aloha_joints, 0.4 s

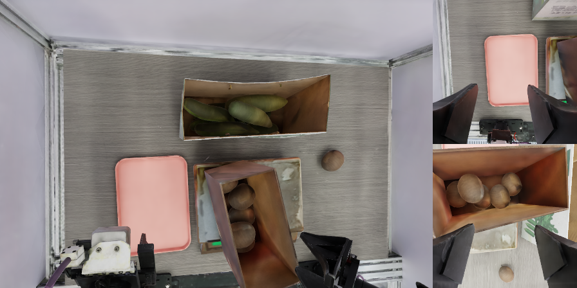R joints 42 102 146 -92 -22 -50, 235 -39 393, 20 70 -69, 94 6 33, 78. L joints -6 86 128 -89 -3 -4, 285 289 380, 66 0 -75, 0 -100 0, 65. Camera 455 204 852, -1 -17 -99, 0 -99 17
[-0.097, 1.508, 2.227, -1.560, -0.057, -0.061, 0.74, 0.734, 1.787, 2.552, -1.610, -0.389, -0.878, 0.88]

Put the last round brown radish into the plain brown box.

[-0.097, 1.508, 2.227, -1.560, -0.057, -0.061, 0.74, 0.499, 1.737, 2.470, -1.670, -0.526, -1.117, 0.89]
